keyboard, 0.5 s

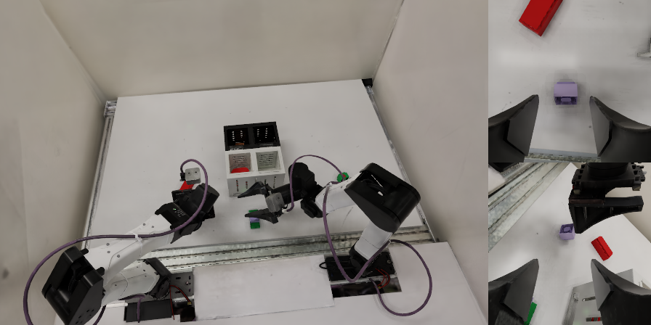R -15 854 374, -94 10 -32, -32 -61 73, 59. L -172 890 386, -13 71 69, 98 0 18, 61. Camera 966, -2 85 53, 100 2 0

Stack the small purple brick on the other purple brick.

R> a11 r2 s2 j2 L> a1
